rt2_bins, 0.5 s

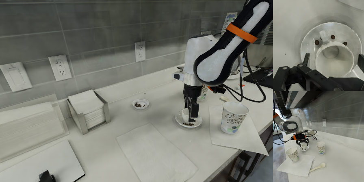R 474 24 37, 0 0 -100, -69 73 0, 88. Camera 221 532 456, 68 -56 -47, -66 -75 -5

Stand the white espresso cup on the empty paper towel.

0 128 128 127 129 127 128 115
